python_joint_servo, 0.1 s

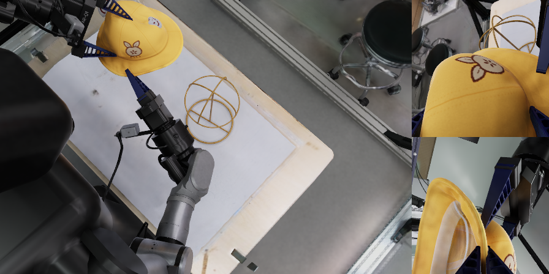R joints -17 -10 30 -72 39 -65 -145, 302 116 369, 10 92 39, -39 -33 86, 7. L joints -42 117 -58 -140 4 -6 56, 342 170 423, 49 -68 -55, -80 -10 -59, 92. Camera 155 -277 1168, 20 18 -96, 69 -72 1
right.servo_j([-0.294, -0.176, 0.517, -1.255, 0.682, -1.132, -2.535])
right.gripper.move(0.007)
left.servo_j([-0.729, 2.038, -1.009, -2.438, 0.071, -0.106, 0.974])
left.gripper.move(0.092)

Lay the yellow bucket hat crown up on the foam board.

right.servo_j([-0.299, -0.170, 0.511, -1.263, 0.676, -1.137, -2.539])
right.gripper.move(0.000)
left.servo_j([-0.760, 2.040, -1.038, -2.440, 0.082, -0.100, 0.997])
left.gripper.move(0.052)
